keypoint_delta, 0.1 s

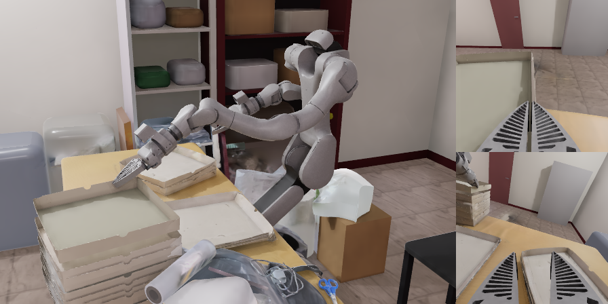R -77 628 2041, -86 38 -34, -45 -27 85, 67. L -367 632 1433, -72 54 -45, -50 5 86, 3. Camera 919, 0 34 94, 100 0 0

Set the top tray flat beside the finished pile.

R483498502496499510508510481 L531491530495499514488500520
